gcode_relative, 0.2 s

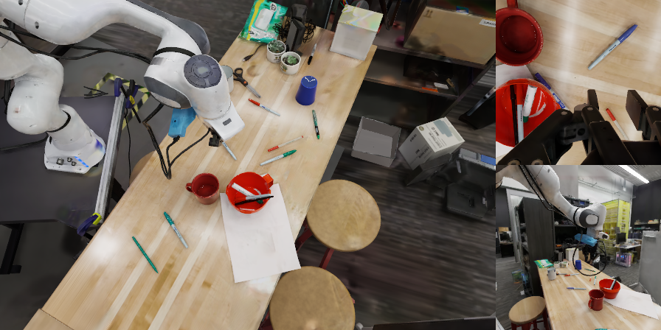R 513 -131 240, 4 21 -98, 21 95 21, 34. Camera 548 -640 1023, 4 45 -89, 100 -8 1

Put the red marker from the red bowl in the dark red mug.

G91 G1 X42.7 Y-31.8 Z-23.4 A-3.2 B0.5 C0.2 S33.8
